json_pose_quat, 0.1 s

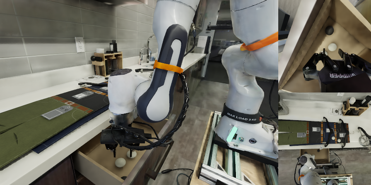R 352 332 82, 0 -1 -100, 80 59 -1, 60. Camera 80 649 523, 50 -78 -37, -83 -55 3
{"arm": {"position": [0.352, 0.332, 0.082], "rotation": [0.001, 0.450, 0.893, -0.005], "gripper": 0.060}}

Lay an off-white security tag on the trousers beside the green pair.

{"arm": {"position": [0.357, 0.341, 0.076], "rotation": [-0.001, 0.440, 0.898, -0.002]}}
